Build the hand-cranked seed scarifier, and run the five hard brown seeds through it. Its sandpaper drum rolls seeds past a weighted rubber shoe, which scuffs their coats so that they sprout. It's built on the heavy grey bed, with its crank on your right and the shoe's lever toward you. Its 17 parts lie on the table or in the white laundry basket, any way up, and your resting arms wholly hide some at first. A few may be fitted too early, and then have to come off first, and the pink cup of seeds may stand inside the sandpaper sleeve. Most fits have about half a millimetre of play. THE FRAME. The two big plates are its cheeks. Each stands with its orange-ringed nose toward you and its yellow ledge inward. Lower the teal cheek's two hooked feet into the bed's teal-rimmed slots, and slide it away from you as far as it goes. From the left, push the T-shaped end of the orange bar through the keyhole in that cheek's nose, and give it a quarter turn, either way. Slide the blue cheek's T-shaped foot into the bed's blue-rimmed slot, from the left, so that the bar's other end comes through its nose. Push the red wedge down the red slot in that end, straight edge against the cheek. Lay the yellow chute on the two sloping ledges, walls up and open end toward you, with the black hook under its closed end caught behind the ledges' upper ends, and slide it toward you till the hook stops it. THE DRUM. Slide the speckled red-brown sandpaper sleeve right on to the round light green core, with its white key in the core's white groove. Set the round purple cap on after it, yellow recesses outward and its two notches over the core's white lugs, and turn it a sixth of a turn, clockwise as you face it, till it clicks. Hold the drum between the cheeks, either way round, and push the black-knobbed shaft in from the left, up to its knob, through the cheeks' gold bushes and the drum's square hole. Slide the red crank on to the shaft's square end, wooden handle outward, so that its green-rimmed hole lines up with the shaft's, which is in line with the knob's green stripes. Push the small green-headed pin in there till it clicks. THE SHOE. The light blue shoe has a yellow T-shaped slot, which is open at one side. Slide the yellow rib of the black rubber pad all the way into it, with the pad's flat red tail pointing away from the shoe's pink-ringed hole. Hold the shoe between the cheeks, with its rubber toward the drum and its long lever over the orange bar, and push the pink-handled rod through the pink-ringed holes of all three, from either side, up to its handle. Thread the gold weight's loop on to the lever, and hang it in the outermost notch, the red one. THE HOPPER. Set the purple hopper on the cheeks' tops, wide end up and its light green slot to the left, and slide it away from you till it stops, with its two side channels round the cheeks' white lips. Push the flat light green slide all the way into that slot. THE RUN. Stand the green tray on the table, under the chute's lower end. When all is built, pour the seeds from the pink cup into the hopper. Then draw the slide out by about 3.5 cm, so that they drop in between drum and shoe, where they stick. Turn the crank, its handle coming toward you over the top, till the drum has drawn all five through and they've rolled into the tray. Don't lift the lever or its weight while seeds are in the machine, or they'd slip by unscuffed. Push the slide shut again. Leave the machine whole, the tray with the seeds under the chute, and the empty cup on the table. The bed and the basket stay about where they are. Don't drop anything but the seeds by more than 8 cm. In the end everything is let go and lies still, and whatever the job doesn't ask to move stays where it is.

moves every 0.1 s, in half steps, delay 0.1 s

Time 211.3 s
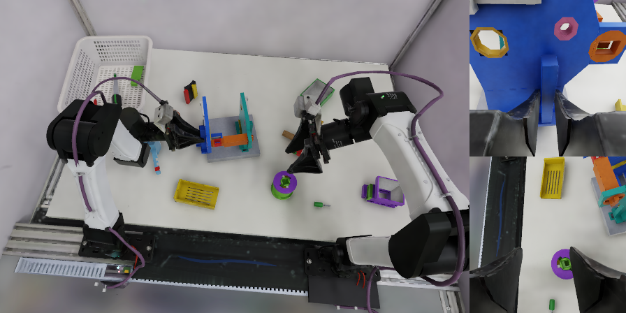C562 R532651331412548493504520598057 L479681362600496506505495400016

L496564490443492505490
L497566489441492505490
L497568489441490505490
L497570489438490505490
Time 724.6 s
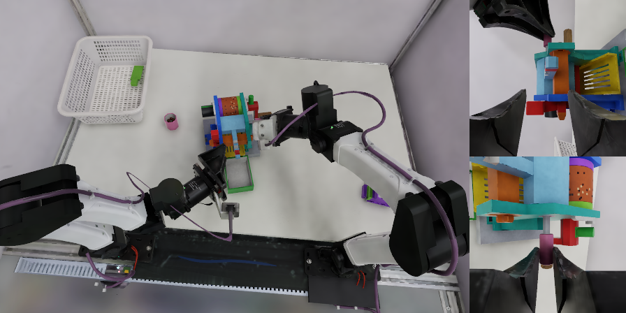C562 R518663367422549538488428569015 L497665340577503564501600495049

R493500499
R493500499
R494500500
R494500500
R494500500
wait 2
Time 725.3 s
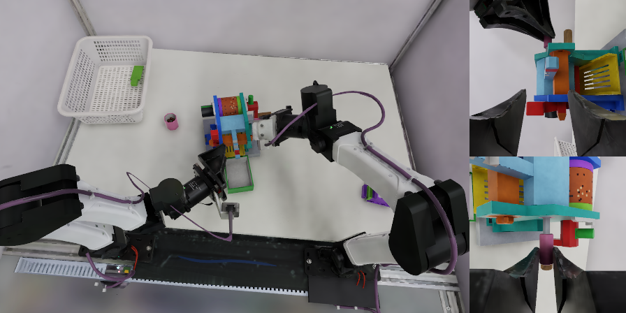C562 R518663367421549537488428569015 L497665340577503564501600495049

R492500500
R486500497
R487500498
R483500497
R480500497
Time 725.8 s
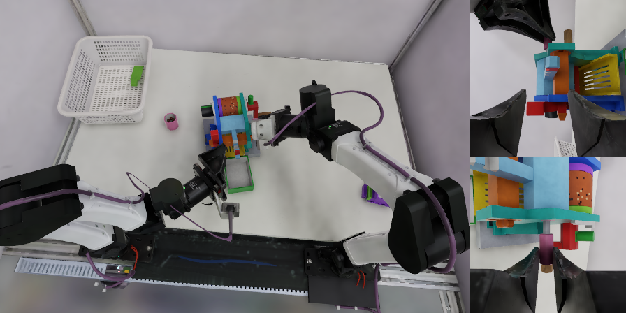C562 R517663367420549536488429569015 L497665340577503564501600495049

R480500497
R479500496
R477500497
R477500497
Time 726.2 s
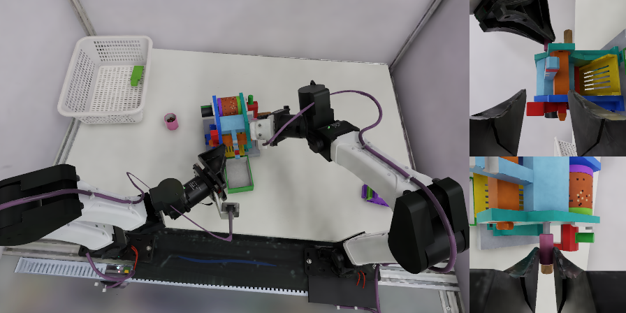C562 R516663367421549537488429569015 L497665340577503564501600495049

R477500497
R480500497
R480500497
R480500497
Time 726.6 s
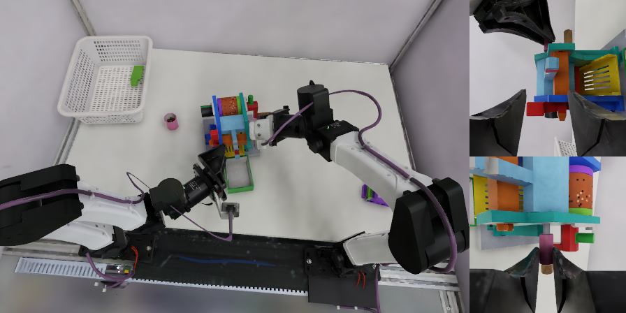C562 R516663367421549537489429570015 L497665340577503564501600495049

R480500497
R480500497
R480500497
R480500497
R480500497
R480500497
R480500497
R480500497
R492500500501496501490
R503498503
R504498501
R499498499501492501490
R493498496503492500490
R492498494
R492498494501496501490
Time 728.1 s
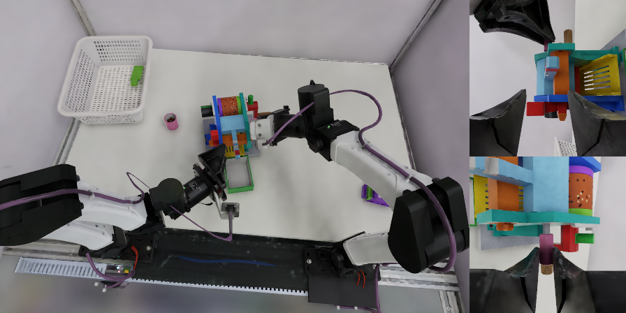C562 R516663367421549536488429569015 L497665340577503564501600495049

R490500496500498503490
R487500496500498506490
R487498498500496506490
R489498500501494507490
R486496497501492504490
R483496494503492500490
R482498493503494500490
R482498493503498500490
R482500496503498503490
R484500498501498507490
R484498498501498504490
R483498497503496503490
R483498497503496503490
R483498497
R483498497503496503490
R483498497503496503490
R483498497503496503490
R483498497503496503490
R484498498
R483498497503496503490
R483498497
R484498498
R483498497503496503490
R483498497503496503490
R483498497
R494498500
R503498503501494501490
R499498499503492500490
R494496494503492497490
R493498493503496497490
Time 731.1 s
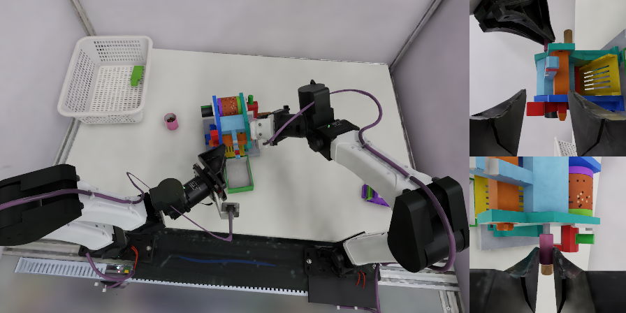C562 R516663367420549535488429570015 L497665340577503564501600495049

R492498491
R490500493503500500490
R490502496503500503490
R490500498501500507490
R490500501501498510490
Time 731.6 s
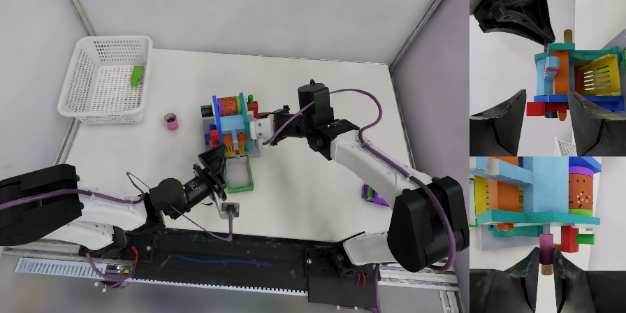C562 R516663367420549535488430570015 L497665340577503564501600495049

R489498500501494507490
R489496500503490506490
R484496496503490503490
R482494493504490499490
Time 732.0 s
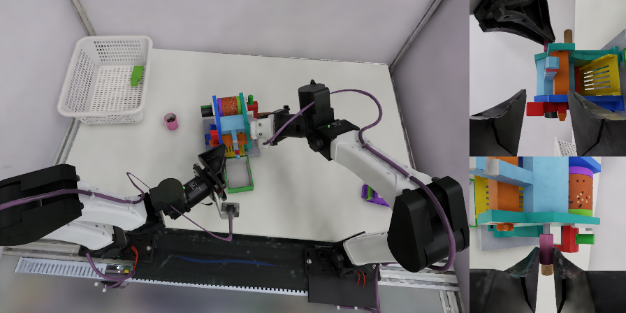C562 R516663367420548535488430570015 L497665340577503564501600495049

R482496493503494497490
R480498491504498496490
R482500493504500501490
R483502497504502504490
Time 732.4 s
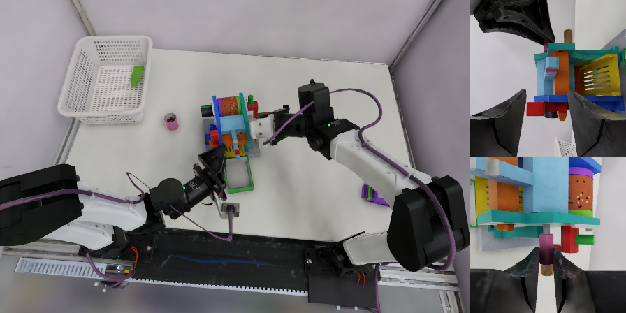C562 R514663367420549534487430570015 L497665340577503564501600495049

R492502500503502506490
R503500503501500507490
R501500501501498501490
R499500499
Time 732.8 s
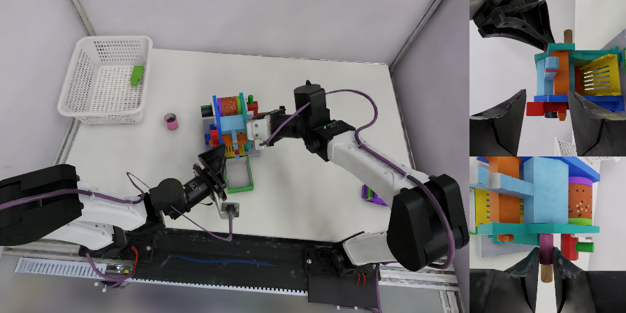C562 R513663367419547534488429570015 L497665340577503564501600495049

hold
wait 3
L497496503492498494500
L493490504486498489500
L491484506475496480500
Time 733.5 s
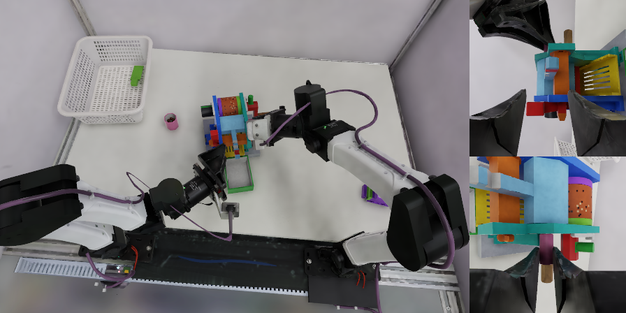C562 R513663367419547534488429570015 L496665340577502564503600493049

L490482507466498474500
L490484507458498471514
L490484510454496470514
L493482510452496468517
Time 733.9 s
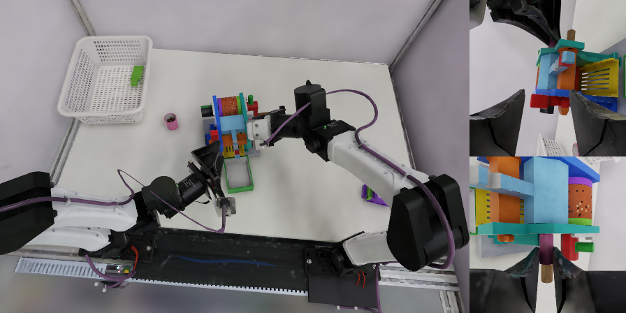C562 R513663367419547534488429570015 L494660340576500565518596479062

L496484510452498468508
L494488508451498470515
L494488508451500470511
L494484506451500467513
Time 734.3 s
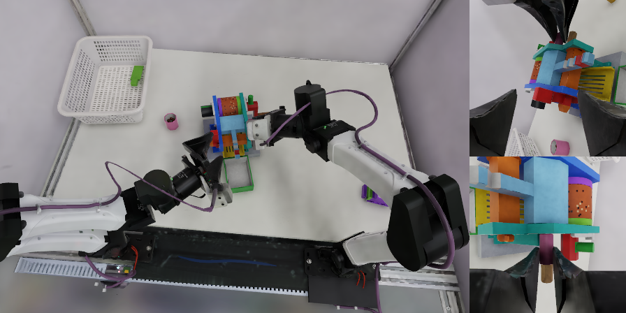C562 R513663367419547534488429570015 L492657340574501567534586461078

L496482504451500467506
L497484503451502467500
L496482501451502467500
L494482503451502467500
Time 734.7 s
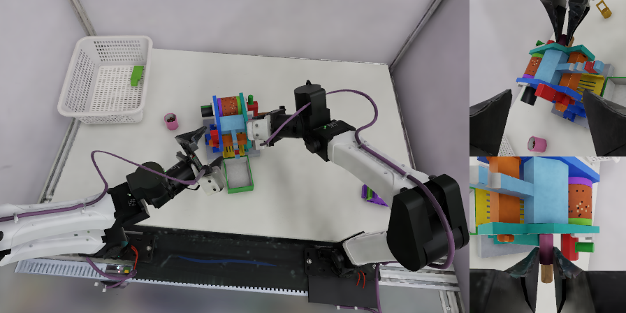C562 R513663367419547534488429570015 L490653341573501568549568446084

L493480501451502467500
L494478500452502466500
L494478500452502466500
L496478499452502466500
